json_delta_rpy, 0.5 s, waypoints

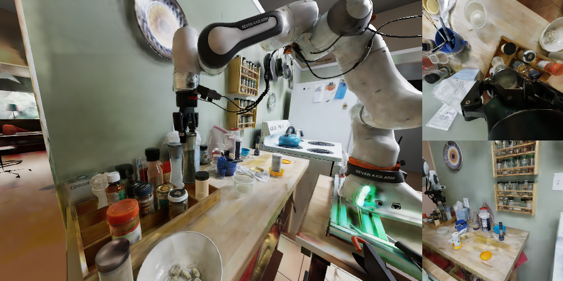R 501 446 224, 0 -1 -100, -42 91 -1, 64. Camera 109 742 316, 67 -72 -19, -73 -68 1

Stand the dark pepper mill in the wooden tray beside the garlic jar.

{"arm": {"position": {"x": -5.1, "y": 9.6, "z": 8.4}, "rotation": {"roll": 0.4, "pitch": 0.7, "yaw": 0.1}, "grip": 0.28}}
